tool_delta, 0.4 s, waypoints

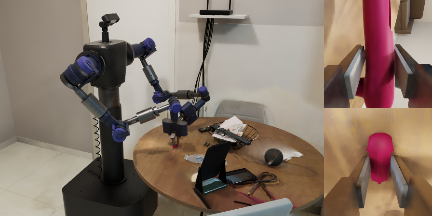R 89 869 1711, 7 98 16, -91 0 41, 22. L 94 813 1889, -73 44 -52, -37 -90 -24, 29. Camera 887, 0 34 94, 100 0 0

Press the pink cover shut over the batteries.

R492502448500500499492 L500500500500500500471
